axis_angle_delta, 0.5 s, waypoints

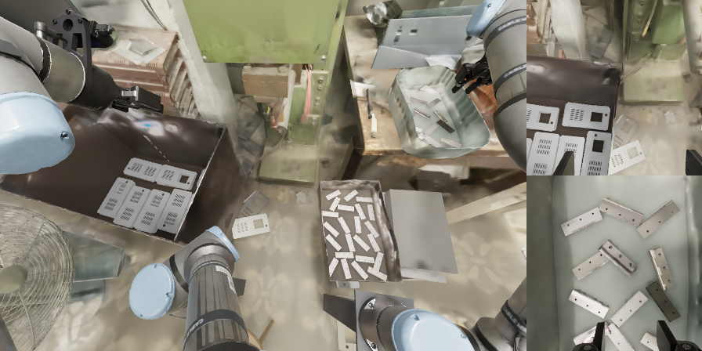R 767 -560 183, 4 12 -99, 8 -99 -12, 46. L 373 352 430, 49 0 -87, 0 -100 0, 88. Camera 64 -9 760, 44 15 -88, 15 -98 -9

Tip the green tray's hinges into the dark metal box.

right position: 0.6 -12.2 -4.7; rotation: 0.83 -0.43 0.35 8.2; gripper: 4.6
